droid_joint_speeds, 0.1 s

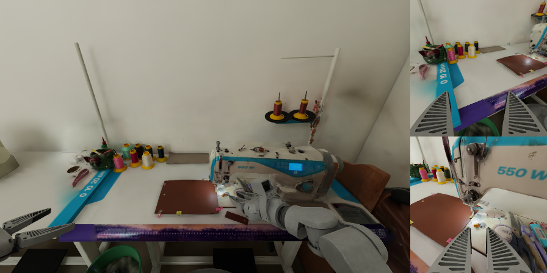R joints -92 -18 -3 -141 7 -56 17, 366 -100 61, 76 41 -50, 47 -88 0, 32. L joints 123 33 -55 -110 -35 17 -56, 230 489 109, 80 -37 -47, -42 -91 0, 119. Base. Camera -123 24 582, 89 -1 -45, -1 -100 0

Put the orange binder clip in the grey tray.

[0.24, -0.11, -0.01, 0.19, 0.06, -0.02, 0.16, 0.72, 0.00, 0.00, 0.00, 0.00, 0.00, 0.00, 0.00, 0.01, 0.000, 0.000, 0.00]
